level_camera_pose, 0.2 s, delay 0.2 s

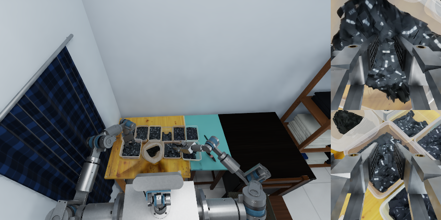R 66 1213 662, -51 74 44, 65 0 76, 24. L -312 1298 710, 0 100 0, 89 0 45, 25. Camera 1336, -1 75 66, 100 1 0
R517803416449574544565500576024 L422825428500600500589500545025

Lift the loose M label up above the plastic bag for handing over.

R517802416448573544565500576025 L422825428500600500589500545005
